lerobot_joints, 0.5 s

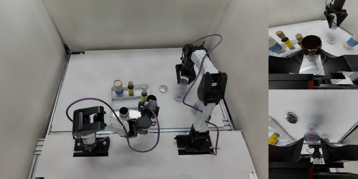R joints 3 115 103 -77 -1 6, 348 -280 123, 0 2 -100, -6 -100 -2, 62. L joints -84 98 38 53 -63 -6, 192 -54 148, 94 -34 -5, -34 -94 0, 61. Camera -189 35 950, 51 1 -86, -2 -100 -2
{"right_j1.pos": 2.8, "right_j2.pos": 114.9, "right_j3.pos": 102.7, "right_j4.pos": -77.5, "right_j5.pos": -1.3, "right_j6.pos": 6.3, "right_grip.pos": 72, "left_j1.pos": -83.8, "left_j2.pos": 97.5, "left_j3.pos": 37.8, "left_j4.pos": 53.5, "left_j5.pos": -63.4, "left_j6.pos": -6.0, "left_grip.pos": 71}

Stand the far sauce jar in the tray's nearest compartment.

{"right_j1.pos": -3.3, "right_j2.pos": 121.6, "right_j3.pos": 95.2, "right_j4.pos": -63.7, "right_j5.pos": -0.1, "right_j6.pos": 11.0, "right_grip.pos": 24, "left_j1.pos": -86.7, "left_j2.pos": 95.1, "left_j3.pos": 28.4, "left_j4.pos": 56.3, "left_j5.pos": -67.9, "left_j6.pos": -9.6, "left_grip.pos": 24}
